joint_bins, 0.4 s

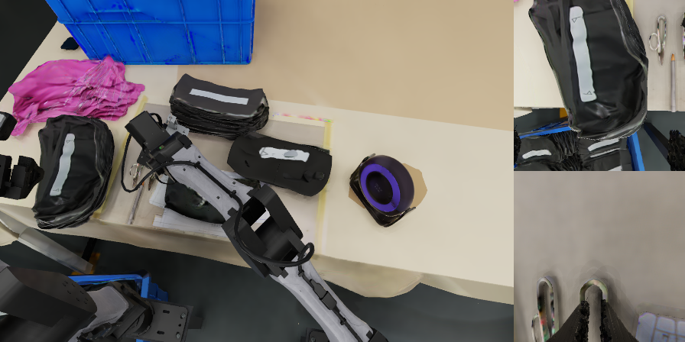R joints 55 153 135 -39 1 62, 368 295 17, 33 44 -84, -5 -88 -48, 10. L joints 58 80 87 -77 20 56, 199 448 248, 45 10 -89, -1 -99 -12, 93. Camera 23 -20 752, 43 7 -90, 16 -99 0

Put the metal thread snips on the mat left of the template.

128 127 127 129 128 128 0 128 128 128 128 128 128 255
